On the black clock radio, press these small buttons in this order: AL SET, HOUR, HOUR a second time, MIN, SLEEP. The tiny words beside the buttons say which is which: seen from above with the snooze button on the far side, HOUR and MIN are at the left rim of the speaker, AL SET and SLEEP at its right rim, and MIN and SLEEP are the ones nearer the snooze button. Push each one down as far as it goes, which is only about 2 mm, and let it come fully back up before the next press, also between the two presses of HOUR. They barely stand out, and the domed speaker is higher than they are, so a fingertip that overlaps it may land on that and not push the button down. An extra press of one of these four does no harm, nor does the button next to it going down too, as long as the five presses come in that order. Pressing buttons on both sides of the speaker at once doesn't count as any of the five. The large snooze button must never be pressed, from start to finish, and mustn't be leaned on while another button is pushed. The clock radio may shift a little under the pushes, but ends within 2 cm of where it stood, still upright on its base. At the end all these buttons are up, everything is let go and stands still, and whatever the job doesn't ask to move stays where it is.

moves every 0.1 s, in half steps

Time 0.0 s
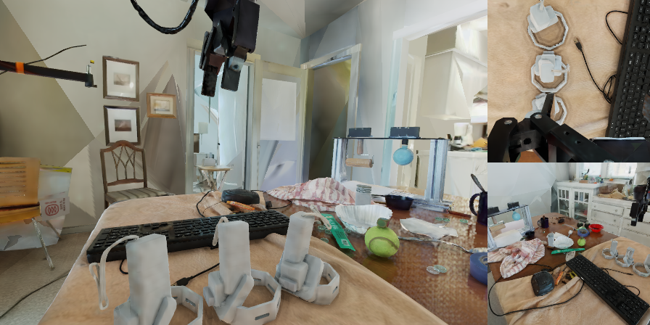C505 R489483341487599500456494589084e395389285

R502504520501502497460
R502508541505504496460
R505514570506506494460
R503518591510508493460
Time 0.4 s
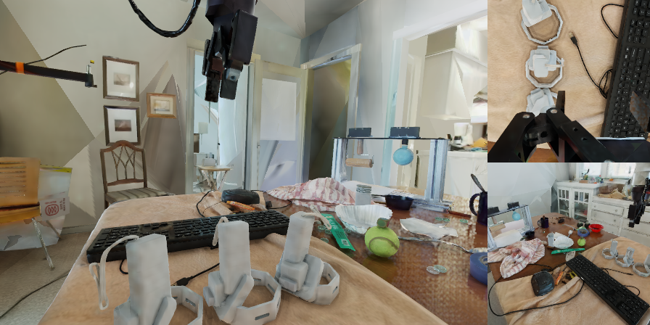C505 R490484346489599502456493590059e395389286

R505520591508508493460
R506522592509508495460
R507524594511510494460
R508524600511510494462
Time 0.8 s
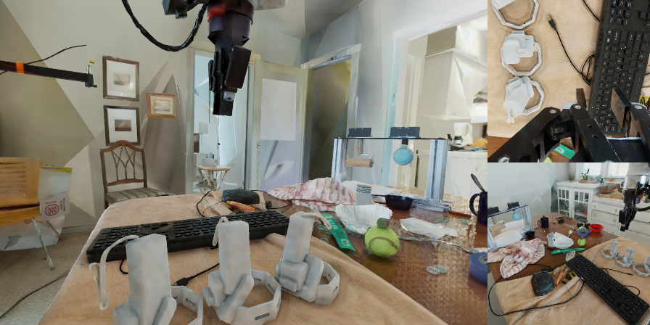C505 R490487359493600507459491591024e398389289

R507518575509508495471
R507518577509508495480
R509518583511510494489
R509522596510512493500
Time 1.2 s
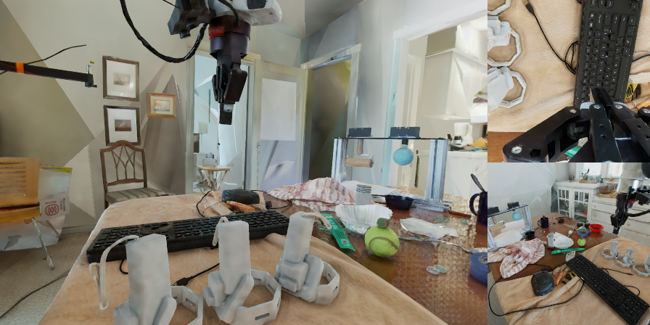C505 R491490370497599512461488592000e401388293

R507518575507508496500
R506520580507508496500
R510520587509510495500
R514522598513510494500
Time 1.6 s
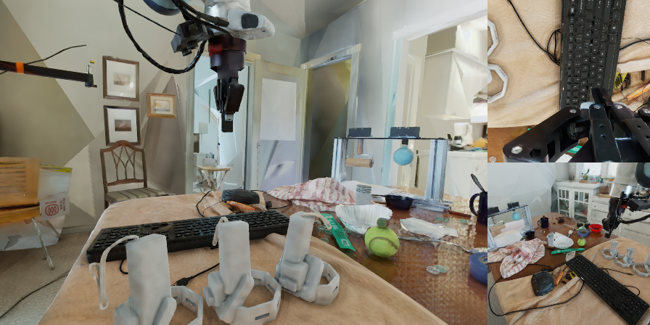C505 R491493380501599515464486592000e405388296

R511516581510508497500
R511520582510508497500
R513522588509510495500
R515524600511510494500
